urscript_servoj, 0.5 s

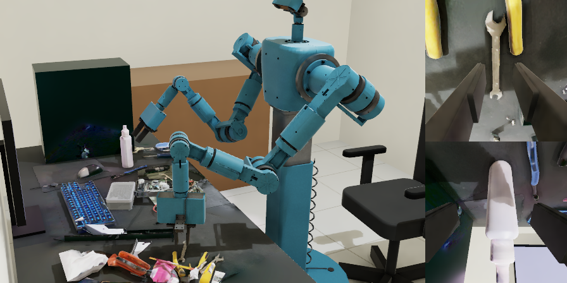R joints 130 -115 94 106 -25 -102 -11, 546 -378 131, 66 0 -75, -1 100 -1, 72. L joints -128 -98 102 -77 -2 116 -81, 567 370 43, 0 0 -100, 91 -41 0, 28. Camera 939 1681 863, -32 -88 -34, -94 34 0
servoj([2.2686, -1.9991, 1.6421, 1.8421, -0.4384, -1.7717, -0.1864]) # right
rq_move(0) # right
servoj([-2.2358, -1.7058, 1.7831, -1.3488, -0.0289, 2.0263, -1.4101]) # left
rq_move(157) # left

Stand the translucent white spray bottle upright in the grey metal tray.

servoj([2.2627, -1.9237, 1.5996, 1.6471, -0.3551, -1.6213, -0.0630]) # right
rq_move(22) # right
servoj([-2.1847, -1.6933, 1.8212, -1.3549, -0.0549, 1.9798, -1.4295]) # left
rq_move(156) # left
